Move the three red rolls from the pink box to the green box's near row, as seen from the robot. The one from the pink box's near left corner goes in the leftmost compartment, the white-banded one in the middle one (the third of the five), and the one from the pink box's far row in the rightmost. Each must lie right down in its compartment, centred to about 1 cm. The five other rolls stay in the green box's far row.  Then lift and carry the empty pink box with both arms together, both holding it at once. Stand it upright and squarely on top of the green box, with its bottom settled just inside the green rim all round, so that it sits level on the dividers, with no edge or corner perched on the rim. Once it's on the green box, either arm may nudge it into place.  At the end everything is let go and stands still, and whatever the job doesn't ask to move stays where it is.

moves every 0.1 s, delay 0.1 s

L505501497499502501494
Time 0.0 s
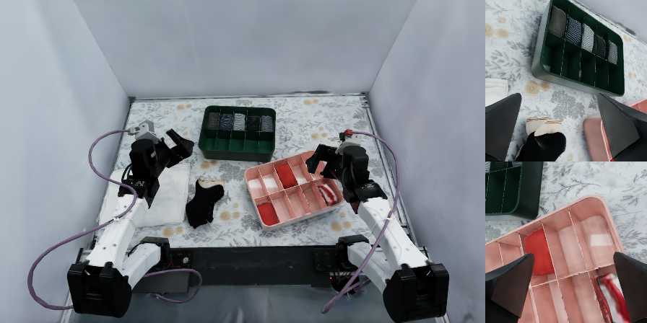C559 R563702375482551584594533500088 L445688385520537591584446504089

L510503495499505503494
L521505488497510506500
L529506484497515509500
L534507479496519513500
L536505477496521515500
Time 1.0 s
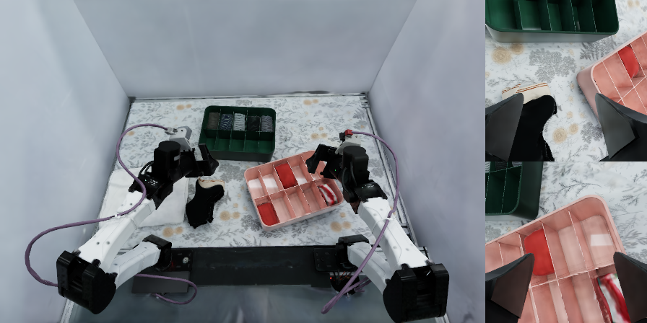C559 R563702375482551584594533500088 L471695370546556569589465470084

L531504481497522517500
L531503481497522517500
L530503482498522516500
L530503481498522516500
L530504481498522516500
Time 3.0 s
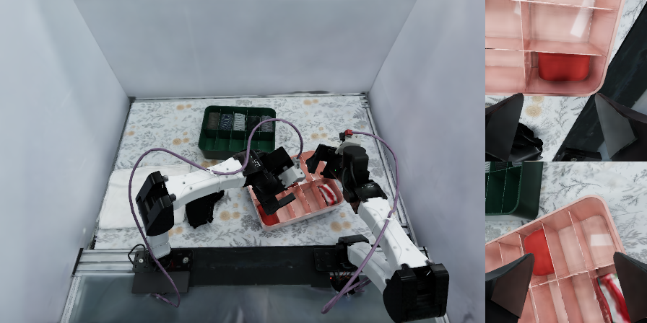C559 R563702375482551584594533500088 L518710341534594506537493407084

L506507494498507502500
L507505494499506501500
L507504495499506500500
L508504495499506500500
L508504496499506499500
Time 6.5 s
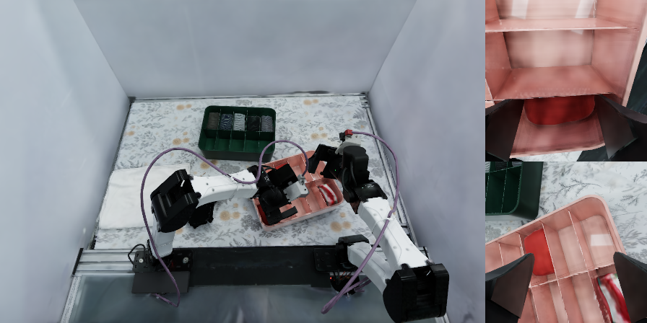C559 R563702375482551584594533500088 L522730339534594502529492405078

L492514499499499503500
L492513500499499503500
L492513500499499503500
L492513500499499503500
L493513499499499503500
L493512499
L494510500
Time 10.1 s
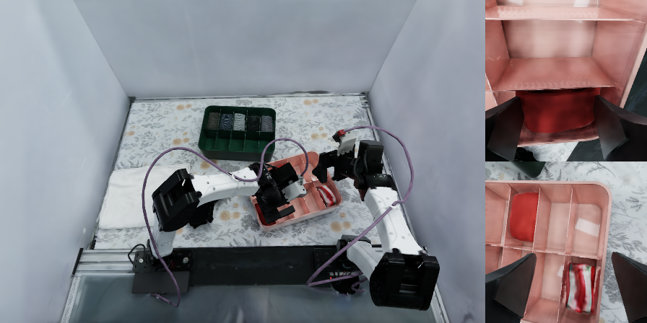C559 R567705370455560566588514546084 L519725338526597499531491405074

R496498488501473493500 L502435501502500494490
R496496491501478494500 L505440502503500493490
R496496490501477494500 L500438508504501493490
R496497488501476494500 L494437512504502493490
R496496490501479495500 L494440514504502493490
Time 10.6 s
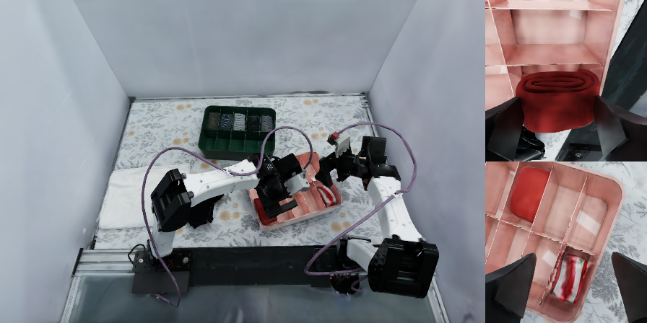C559 R567705368447564556577507564084 L518715339524597499530491405074

R497497490501479496500 L487448524505503492490
R496498488500479496500 L479459529505505493490
R496497488500479496500 L474464535506507494490
R496497489500479496500 L474466538506508493490
R496497488499479496500 L476467538507510491490
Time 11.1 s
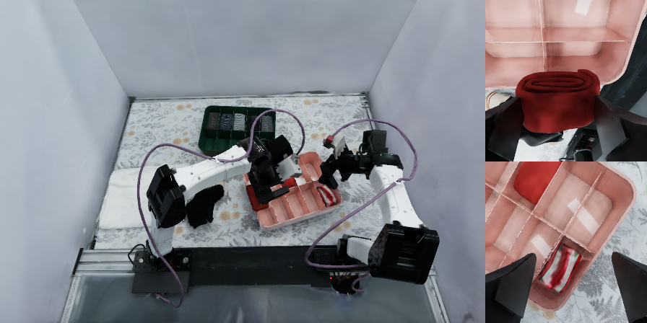C559 R568706367443570544561501579084 L510709350522598500529494404074

R497497488499479496500 L478468538507511490490
R496496489499483498500 L487467528507510490490
R496497487499483498500 L486468528507510490490
R496497487499482498500 L486469529508510491490
R497497487498481497500 L483469535508511490490
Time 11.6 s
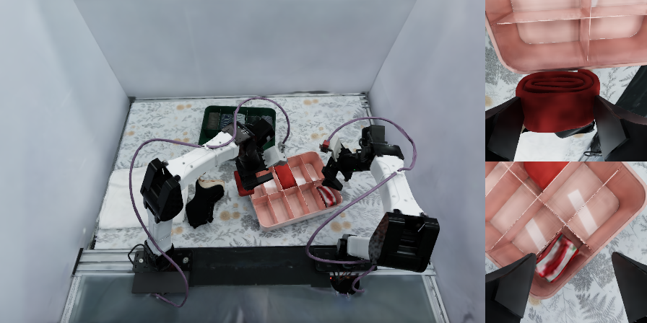C559 R568706365441574531543497590084 L499709363523597500521495402074

R496497489498485498500 L487469531508508491490
R497497487498484498500 L487471531508509491490
R498498486498484497500 L487473531508510492490
R499498487497482495500 L483476536508511492490
R499499488497485496500 L487478531507508493490
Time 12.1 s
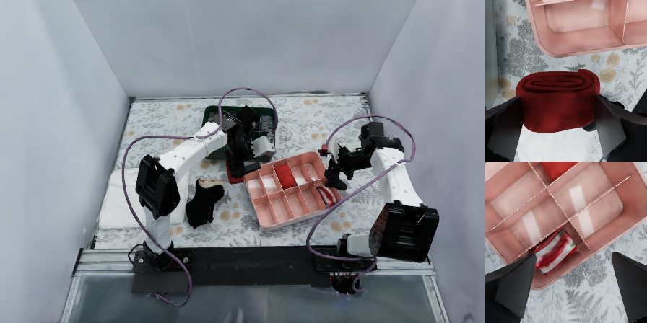C559 R569706364440577522527494596084 L490706376525597503514500401074

R499499487497484496500 L486481532506508494490
R498499485497483495500 L487482532506510494490
R498499484496481494500 L483481538507510494490
R498499485496485496500 L486480532506508494490
R499499485496485495500 L484480531507508494490
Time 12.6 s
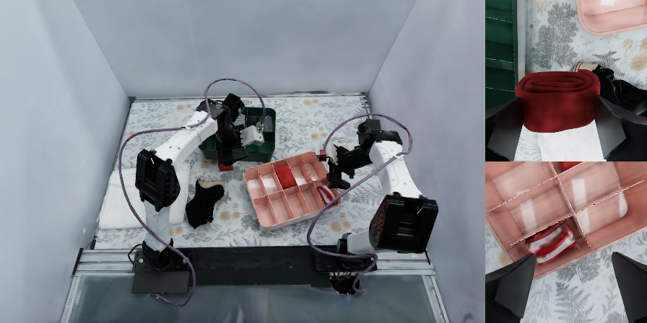C559 R569707363442581512511493599084 L482707387525597504509502400074

R500499484496484495500 L486480531507510494490
R500499484496482494500 L482480536507510494490
R499499485496485496500 L486481531507508495490
R500499484495484495500 L484482531506508495490
R500499483495483495500 L484482529506509495490
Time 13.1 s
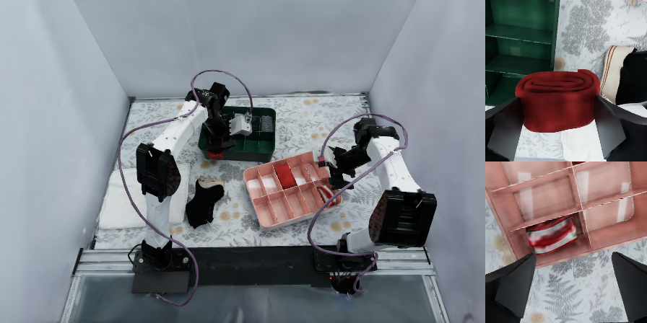C559 R570707361447585504495492600084 L474707398526596505502504400074

R500498483495482494500 L483480534507510495490
R499499483495485496500 L484481529507508495490
R499504484493488496500 L487486523505507496490
R499508485492490497500 L493489516503506495490
R499511486491492497500 L497490515503505495490
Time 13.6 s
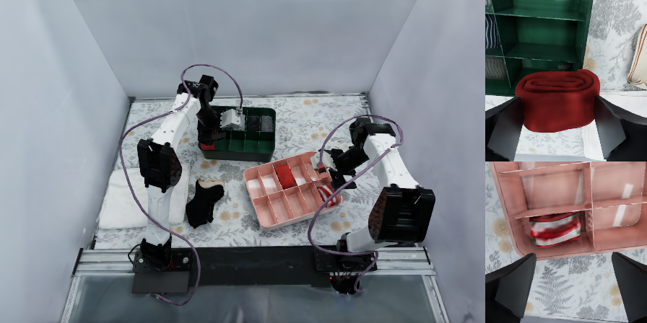C559 R571709360453588495479494598084 L468708409526596505495507400074

R499511486491493498500 L497491513503504495490
R498510486492494498500 L497488512503503495490
R498509486492495499500 L499485511504503495490
R497509486492495499500 L500484511504503494490
R498510486492496499500 L499485509504502494490
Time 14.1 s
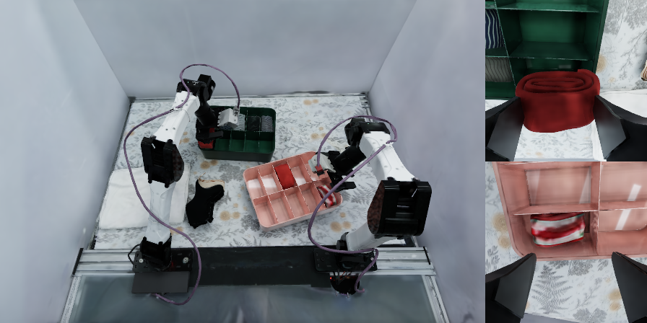C559 R571712360456589490474498597084 L465712413526596503492505400074

R498510485492495499500 L499485509504502494490
R498510485492496499500 L499485509504502495490
R498507485493496499500 L502482508505502495490
R497506486493497500500 L503481506505501495490
R497504486494497500500 L504480503504501495490
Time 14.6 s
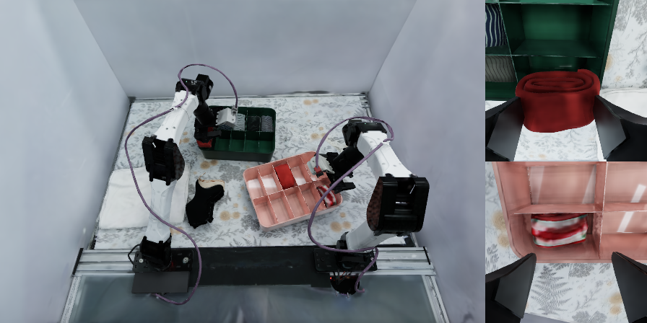C559 R571714360457589487472500596084 L464713415526596502491504400074

R497504486493498500500 L504480503504501495490
R497503486493498500500 L504480503505501495490
R497503485493498501500 L504480504505501495490
R498503486494498501500 L503481503504501495490
R499501487495499501500 L502482503504500496490
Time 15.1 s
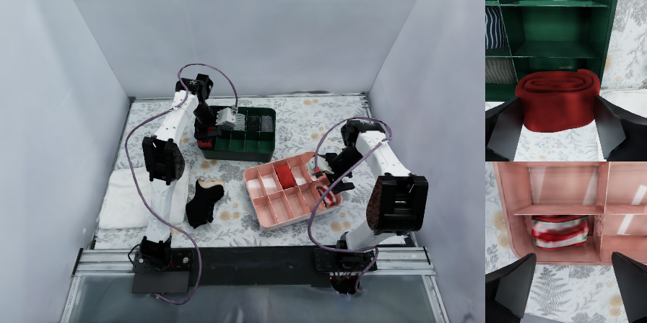C559 R571715358457589484471503596084 L465711415529596503491506401074

R499500491496499500500 L501486502503500497490
R499499495 L500493499
R499499498 L501494498
L500494499
L500494499
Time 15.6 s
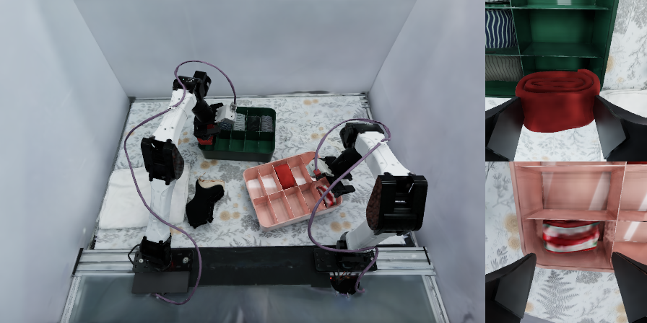C559 R570715356457588481470506595084 L465710416531595504491507401074

R500499502 L500495499
R500499502 L500498500
R500499502
R500499502 L500502500
R500499502 L500503500
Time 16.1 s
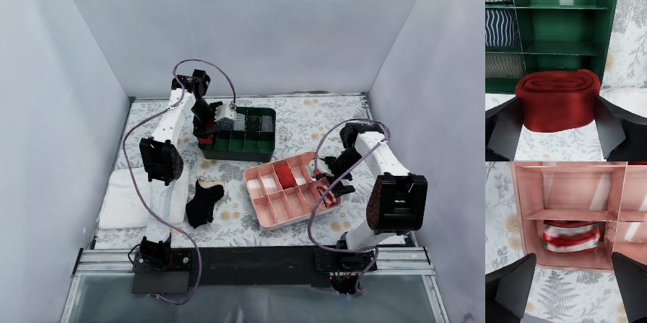C559 R570715356457588481470506595084 L465708416531595505491508401074

R500499502 L500502500
R500499502 L500503500
R500499502 L500502500
R501499502 L500502500
R501499502 L500502500
R501499502 L500502500
R496494497500501500500 L500502500
R492489493499502501500 L500502500
R492489492 L500502500
R494490493 L500502500
R497492495500503501500 L500502500
R497493497501503501500 L500502500
R497494498 L500502500
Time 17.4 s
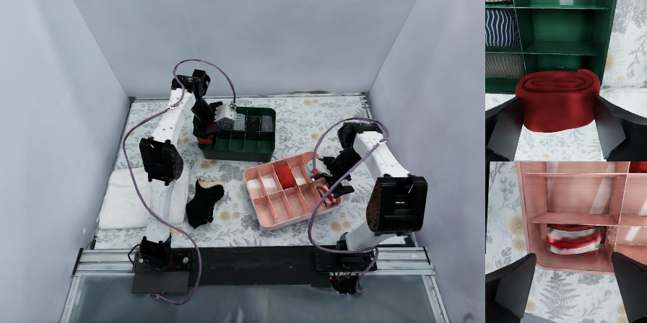C559 R569713355458588480470508595084 L465708416531595505491508401074

R497495498
R497497498
R498499499
R498500499
hold
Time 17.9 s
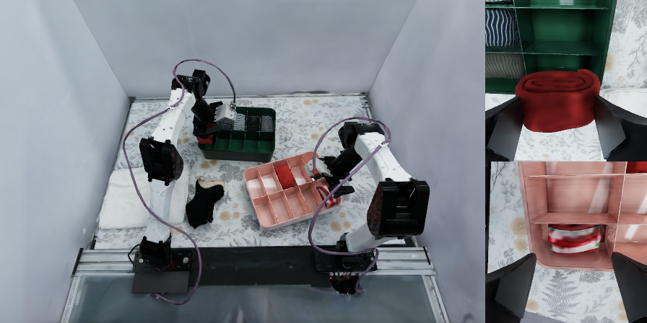C559 R568712354457589482471506596084 L465708416531595505491508401074

hold
hold
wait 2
R500507500 L501508500
R500514500 L503515500498500501490
R500523499 L503522501496500500490
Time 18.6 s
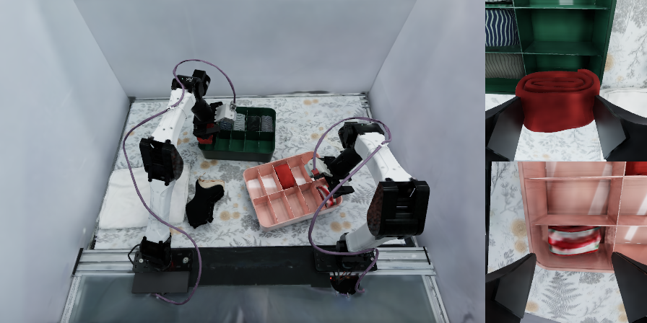C559 R568713354457588481471506596084 L465710415531595503491506401074

R500532500 L504523505
R500536503 L504532506498500500490
R500537506 L503539506497500500490
R500536507 L503537507
R500534507 L503534508
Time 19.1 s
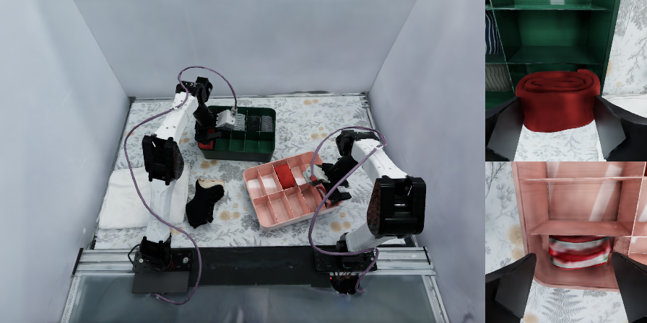C559 R568723352457588480471508596084 L465720415529596499491501400074

R500529507 L503529507500500499490
R500522506 L503519507
R500516505501500500494 L503516508
R500512504501500500494 L503516505
R500511502500500500495 L502518503499500499490
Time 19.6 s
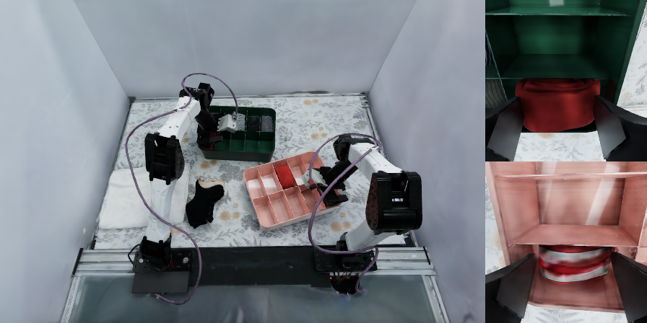C559 R568728354456588482471506596079 L465726416530596499491502400074

R500511500 L502518502
R500511499 L502518502
R500511499 L502518502
R500510499 L502517502
R500510499 L502513502
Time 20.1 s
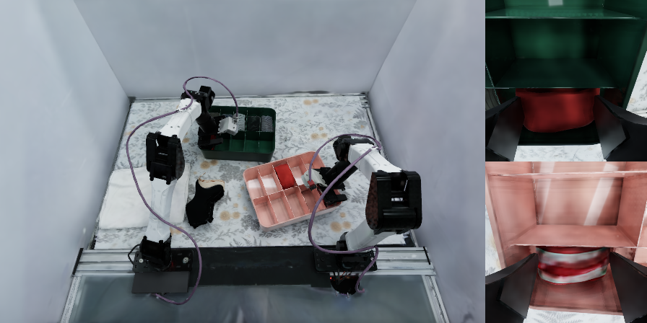C559 R568729354456588482471505596078 L465729416529596498491501400074

R500509499 L502511501
R500509499 L502509501
R500508500 L502508500
R500505502 L502508500
R500502502 L502508500
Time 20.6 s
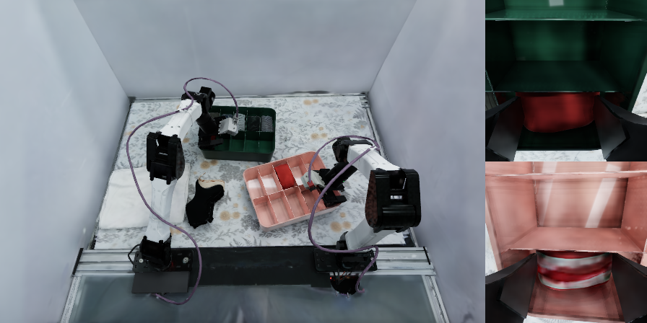C559 R568731354456588481471506596078 L465731416530596499491501400074

L502507500
L502505500
L502502500
L502500499
hold
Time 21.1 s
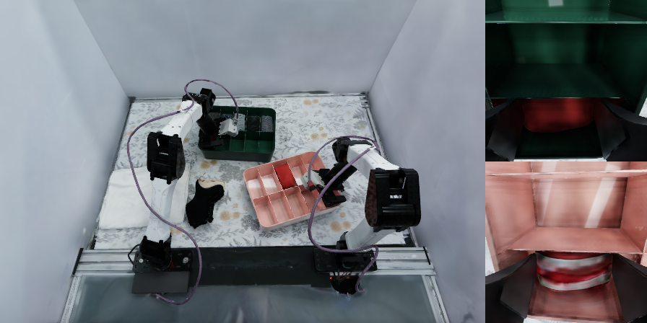C559 R568731354456588481472506596078 L465732417530595498491501400074

hold
hold
hold
hold
R500501500500500500483 L500499501499500500514
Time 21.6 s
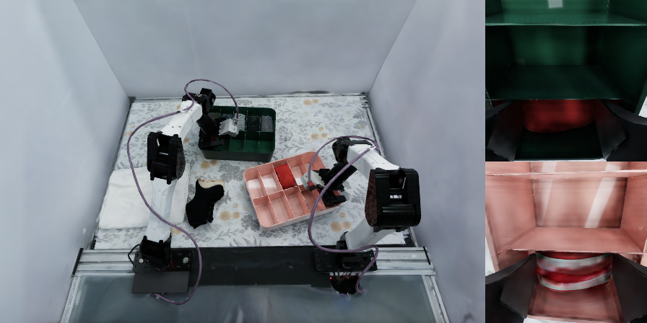C559 R568731354456588481472506596078 L466732417530595498491501400074

R500503500500500500483 L500499503499500500514
R500502500500500500487 L500499503499500500511
R501502500500500500493
R501494500500500500493 L499492500500500500500
R500487500500500500493 L499483500502500500500
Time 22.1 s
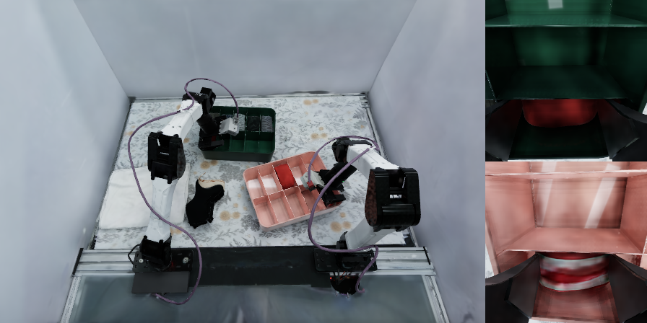C559 R568731354456588481472506596069 L466732417531595498491501400084

R500473500503500501490 L500469500504500500500
R501460500506500502490 L500454501507500500500
R501447499510500503490 L500440502509500500500
R501440497512500504490 L499429502511500499500
R500438494512500505490 L495423497513495498500
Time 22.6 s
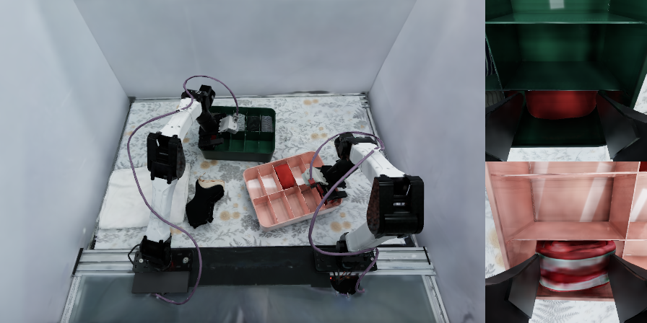C559 R568719356455589491471495596069 L466722418532595502491505401085

R501440493511500505490 L491424490513491498500
R492446498510501505490 L485442483510485497500
R483451504509502505490 L482461482508480496500
R480461506507502505490 L483479487506481496500
R472473511505504504490 L482487495507480495460
